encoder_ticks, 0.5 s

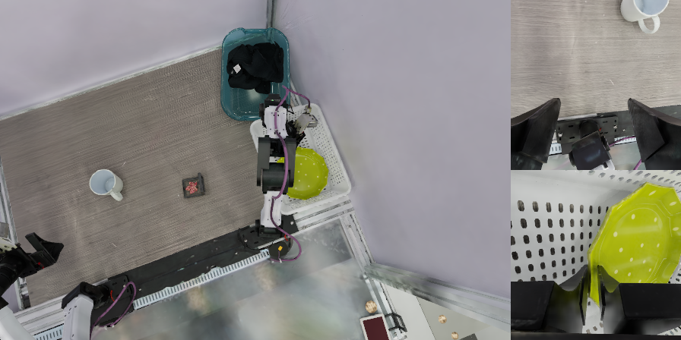R joints -23 117 77 -64 39 64, 241 -491 25, -42 -50 -76, -87 -1 49, 10. L joints 22 51 65 -73 21 14, 176 319 221, 58 -16 -80, -2 -98 18, 87. Camera 9 -263 1107, 19 -7 -98, -35 -94 0
1791,3377,2919,1315,2488,2777,10,2298,2624,2786,1219,2292,2206,87

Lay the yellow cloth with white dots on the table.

1810,3330,3013,1183,2489,2765,0,2298,2624,2786,1219,2292,2206,87
